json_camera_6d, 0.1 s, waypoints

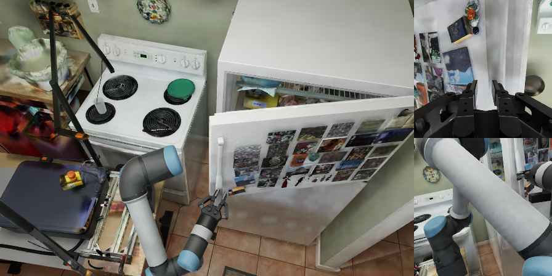R 55 230 1182, 43 -73 52, -90 -36 24, 22. Camera 1481, 0 -58 -81
{"arm": {"position": [0.055, 0.230, 1.182], "rotation": [-0.010, 0.576, 0.817, -0.902, -0.357, 0.241], "gripper": 0.022}}

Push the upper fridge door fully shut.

{"arm": {"position": [0.052, 0.198, 1.204], "rotation": [-0.008, 0.580, 0.814, -0.903, -0.353, 0.243], "gripper": 0.022}}
